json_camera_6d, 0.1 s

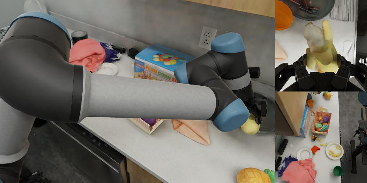R 362 93 620, 44 77 46, 70 2 -71, 62. Camera 672, 0 -74 -68
{"arm": {"position": [0.362, 0.093, 0.620], "rotation": [0.562, -0.633, 0.532, 0.700, 0.022, -0.713], "gripper": 0.062}}

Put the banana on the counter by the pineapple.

{"arm": {"position": [0.428, 0.177, 0.666], "rotation": [0.564, -0.595, 0.573, 0.717, 0.009, -0.697], "gripper": 0.023}}
